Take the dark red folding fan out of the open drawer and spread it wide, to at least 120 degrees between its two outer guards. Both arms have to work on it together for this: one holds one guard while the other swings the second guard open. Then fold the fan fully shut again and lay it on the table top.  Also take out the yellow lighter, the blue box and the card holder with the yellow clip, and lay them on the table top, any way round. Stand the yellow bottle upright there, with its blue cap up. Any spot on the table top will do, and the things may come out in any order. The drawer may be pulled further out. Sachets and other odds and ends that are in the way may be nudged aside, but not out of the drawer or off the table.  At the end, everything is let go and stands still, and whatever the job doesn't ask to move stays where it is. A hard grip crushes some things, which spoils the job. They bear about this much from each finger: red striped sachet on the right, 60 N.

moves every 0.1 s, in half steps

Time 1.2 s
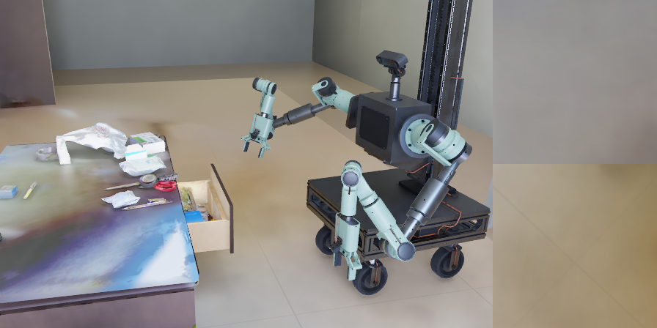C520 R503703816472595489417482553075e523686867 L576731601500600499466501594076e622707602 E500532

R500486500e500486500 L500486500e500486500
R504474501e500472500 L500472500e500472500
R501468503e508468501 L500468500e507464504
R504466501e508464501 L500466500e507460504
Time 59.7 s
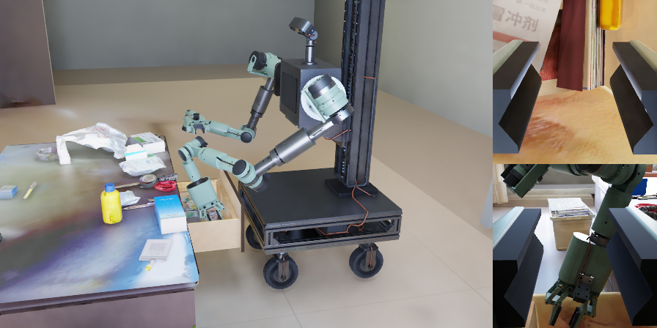C520 R445661783521500402402501479030e497689858 L466741717534593514591463519034e494659655 E500552

hold
hold
L523514491501508494481
L544530479502518490481
L532540487501510494486
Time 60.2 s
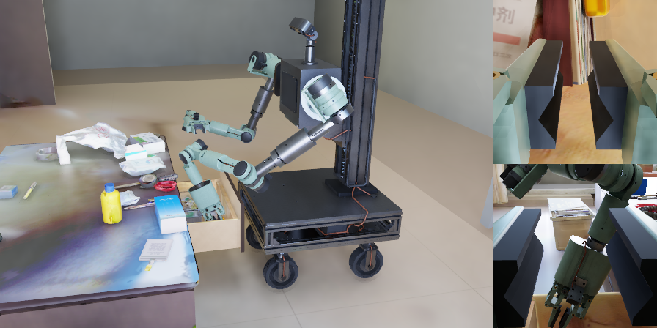C520 R445661783521500402402501479030e497689858 L470744715538592513591460511012e495661655 E500552

L515544497
L508536500500500500509
L502528500500500500509
L496520499500500500519e489488504
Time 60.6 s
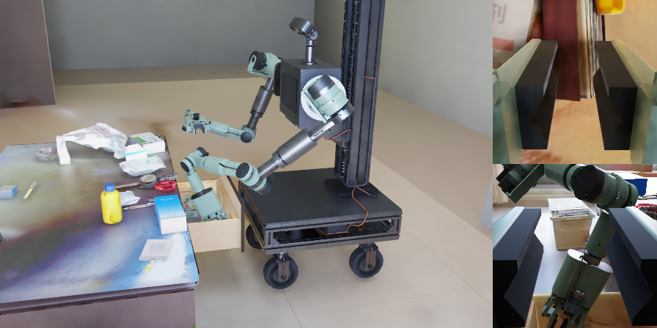C520 R445661783521500402402501479030e497689858 L472752715539591513591460511020e497662656 E500552

L492514498500500500515e485484503
L494512499500500500513
L498512500500500500506
L504516501500500500510
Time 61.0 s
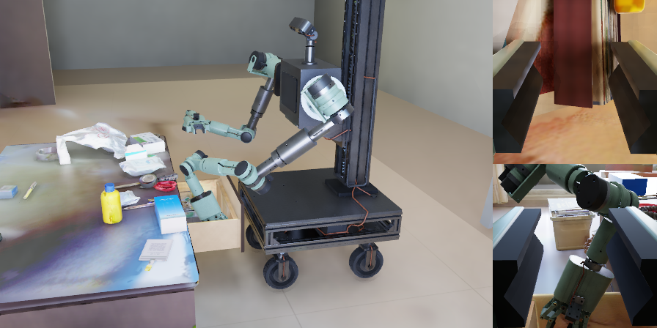C520 R445661783521500402402501479030e497689858 L471755715539591513591460511034e496661656 E500552

L508518502500500500509
L506510501500500500507
hold
hold
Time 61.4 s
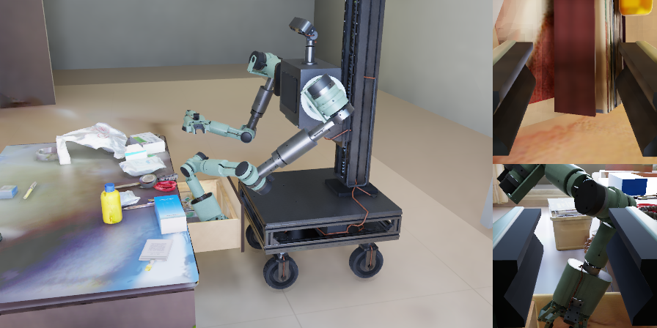C520 R445661783521500402402501479030e497689858 L471756715539591513591460511039e496662657 E500552

hold
L500500500500500500494
L500500500500500500494
L498500500500500500488
L500500500500500500488
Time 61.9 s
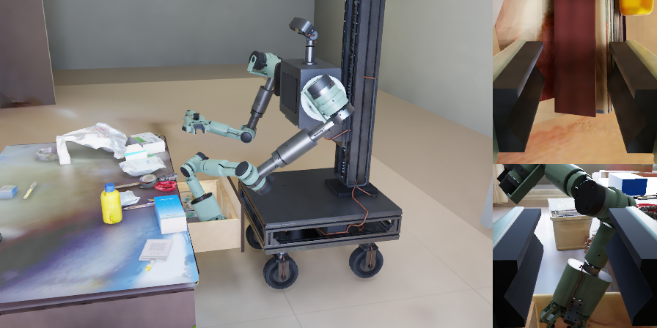C520 R445661783521500402402501479030e497689858 L471757715539591513591460511027e496661657 E500552

L500498500500500500488
L498496500500500500488e489488495
L498496500500500500489e487486495
L496496499500500500491
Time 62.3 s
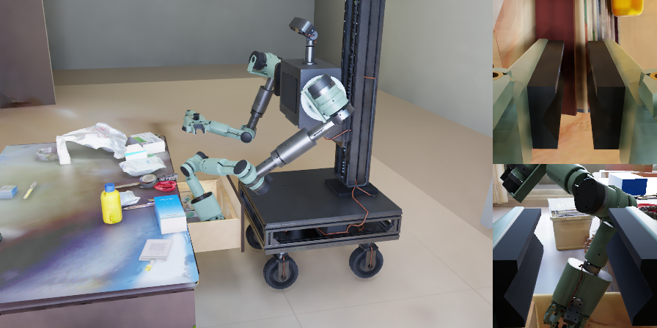C520 R445661783521500402402501479030e497689858 L471756715539591513591460511009e495660656 E500552

L492494498500504500494
L488492497500506500495
L482482496500506500500
L477472495500506500500
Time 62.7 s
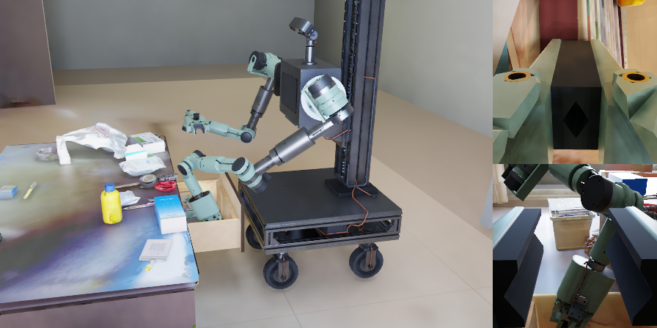C520 R445661783521500402402501479030e497689858 L469754714540591511591460507000e493657657 E500552

L470454495
L468438495
L477416501500500500504e469458481
L487402505e469458475
